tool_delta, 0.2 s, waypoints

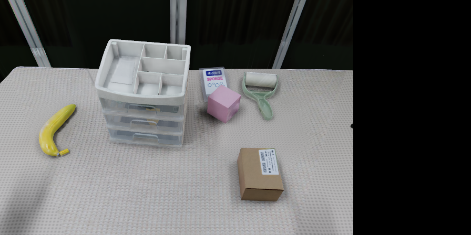R 390 534 334, -52 74 42, -2 -50 86, 106, tips -23 66 141, -31 158 141, -33 83 87, -45 85 69, -60 80 59. L -383 533 329, 33 80 50, 4 -54 84, 105, tips -9 67 142, 4 160 146, 14 81 85, 30 86 76, 47 84 69. Camera 714, 1 78 63, 100 -1 0

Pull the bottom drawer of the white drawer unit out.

L497500504500502504500
